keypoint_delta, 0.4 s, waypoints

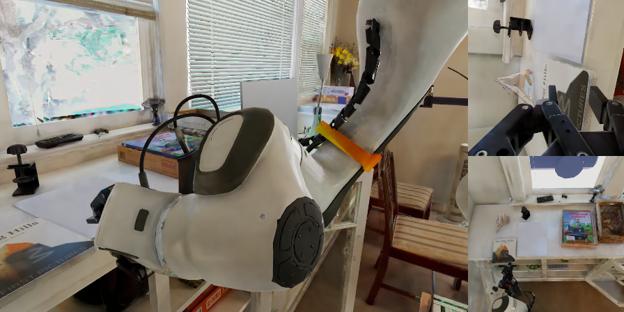R -201 243 411, -74 33 59, 33 94 -11, 40. Camera 303, 0 29 96, 100 0 0

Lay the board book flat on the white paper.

R487561461481444473459470476
